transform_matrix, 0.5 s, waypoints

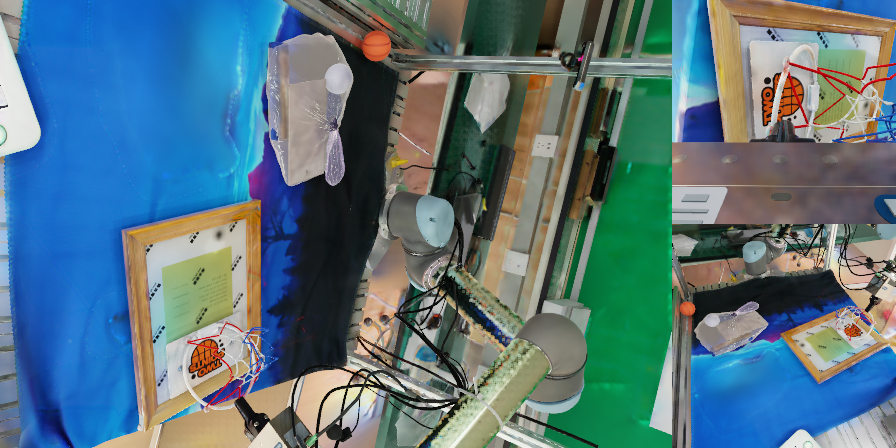R 508 344 108, 13 -52 -84, 20 -82 54, 0. Camera 1091 -68 661, -80 10 -59, -59 -18 78
matrix: 0.969 0.205 0.135 0.508 0.245 -0.817 -0.522 0.344 0.003 0.539 -0.842 0.108; gripper: 0.000

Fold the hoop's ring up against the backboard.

matrix: 0.970 0.200 0.138 0.505 0.244 -0.790 -0.563 0.358 -0.004 0.580 -0.815 0.082
